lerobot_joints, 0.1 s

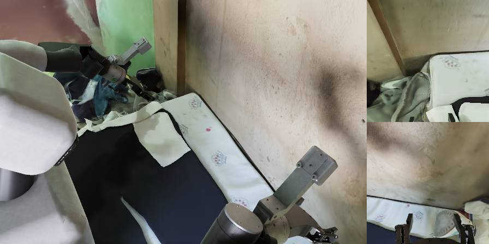R joints -11 114 27 -130 140 24 -43, 463 -219 380, 80 12 -59, 15 -99 0, 70. L joints 1 85 26 -80 -82 21 -10, 452 570 58, 65 0 -76, -1 -100 0, 61. Camera 66 -481 1048, 31 62 -72, 89 -45 0
{"right_j1.pos": -11.4, "right_j2.pos": 114.3, "right_j3.pos": 27.3, "right_j4.pos": -129.7, "right_j5.pos": 139.6, "right_j6.pos": 23.5, "right_j7.pos": -42.5, "right_grip.pos": 100, "left_j1.pos": 1.3, "left_j2.pos": 84.8, "left_j3.pos": 26.0, "left_j4.pos": -79.7, "left_j5.pos": -81.5, "left_j6.pos": 20.8, "left_j7.pos": -9.8, "left_grip.pos": 86}

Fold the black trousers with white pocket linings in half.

{"right_j1.pos": -11.4, "right_j2.pos": 114.3, "right_j3.pos": 27.3, "right_j4.pos": -129.7, "right_j5.pos": 139.6, "right_j6.pos": 23.5, "right_j7.pos": -42.5, "right_grip.pos": 100, "left_j1.pos": 2.4, "left_j2.pos": 83.8, "left_j3.pos": 26.4, "left_j4.pos": -78.6, "left_j5.pos": -81.1, "left_j6.pos": 16.7, "left_j7.pos": -10.2, "left_grip.pos": 86}
